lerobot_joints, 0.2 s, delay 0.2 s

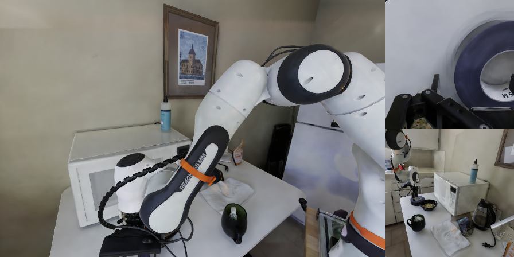R joints 22 44 11 -103 -16 145 89, 535 348 70, -1 -1 -100, 73 69 -2, 88. Camera 210 545 606, 57 -77 -29, -80 -60 4
{"j1.pos": 21.8, "j2.pos": 44.1, "j3.pos": 11.3, "j4.pos": -103.3, "j5.pos": -16.0, "j6.pos": 145.0, "j7.pos": 89.3, "grip.pos": 100}

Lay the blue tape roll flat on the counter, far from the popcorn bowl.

{"j1.pos": 21.7, "j2.pos": 49.1, "j3.pos": 10.1, "j4.pos": -102.3, "j5.pos": -16.8, "j6.pos": 149.7, "j7.pos": 89.4, "grip.pos": 100}
